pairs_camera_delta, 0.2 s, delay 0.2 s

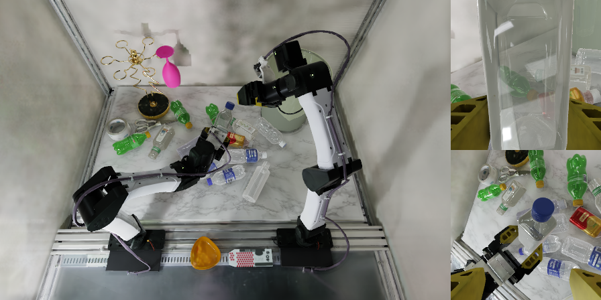R 70 -151 770, -63 12 77, 77 -7 64, 62. L -28 -60 912, 31 -67 67, 89 45 4, 50. Camera 965, 1 -50 -87

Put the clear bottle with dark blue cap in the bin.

R: position x=+1 y=+1 z=-2 rotation rx=-0.3 ry=-0.3 rz=-0.3 grip=-1 | L: position x=+7 y=+1 z=-35 rotation rx=+8.0 ry=+5.0 rz=+1.8 grip=-17
